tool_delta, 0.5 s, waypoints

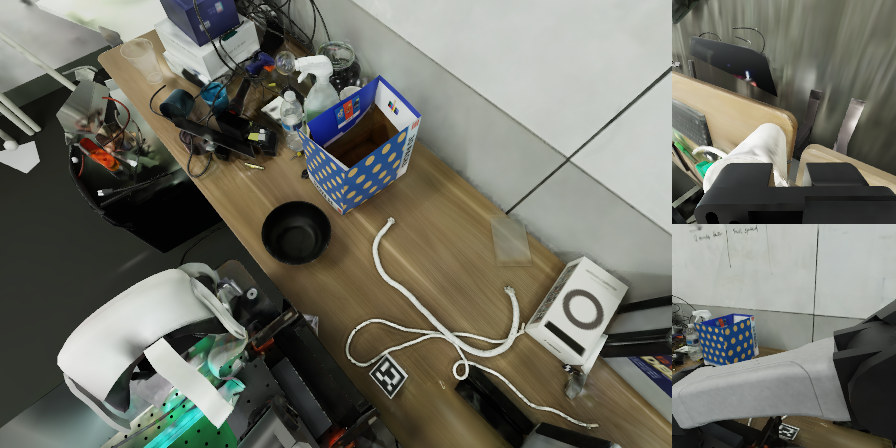R 401 682 -479, 37 87 -33, -65 50 57, 4. Camera 784, 0 91 41, 100 0 0

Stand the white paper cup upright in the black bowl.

R502508391494499496498
